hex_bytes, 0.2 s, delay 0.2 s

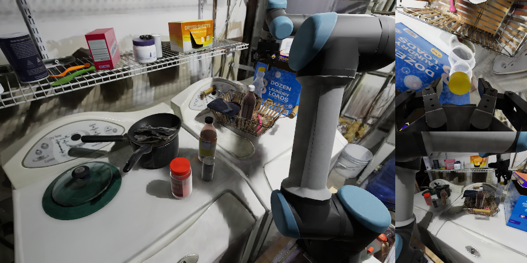R 339 323 1019, 6 97 24, -97 0 24, 56. Camera 561, 1 59 81, 100 -2 0

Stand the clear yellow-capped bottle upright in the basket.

7FF8007FA800800800D30
